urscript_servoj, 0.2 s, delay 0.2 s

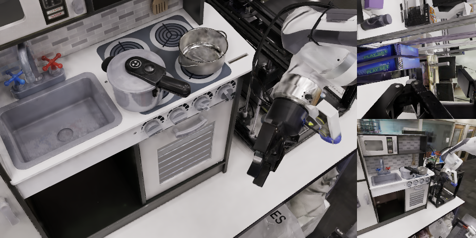R joints 4 2 -28 -132 48 77 -45, 368 68 563, -28 91 -31, 13 36 93, 52. Camera 163 470 1344, 43 -40 -81, -68 -73 0
servoj([0.0706, 0.0339, -0.4830, -2.3117, 0.8453, 1.3404, -0.7809])
rq_move(104)

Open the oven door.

servoj([-0.0276, 0.3393, -0.4811, -2.3733, 1.3364, 1.2177, -1.0028])
rq_move(139)
